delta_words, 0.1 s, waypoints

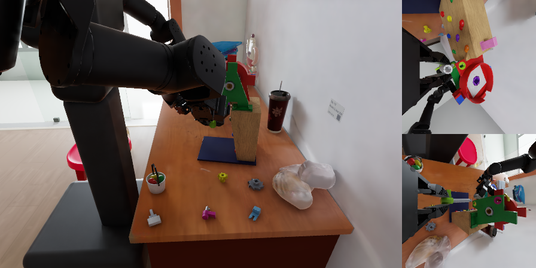R 33 332 631, 11 71 70, 99 0 -16, 20. L 38 349 806, 48 -36 -80, -50 -86 9, 24. Camera 552, 0 51 86, 100 1 0

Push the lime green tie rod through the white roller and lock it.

R right 16 up 4 tipaway 0 close 20 L right 3 away 1 tipaway 0 close 6
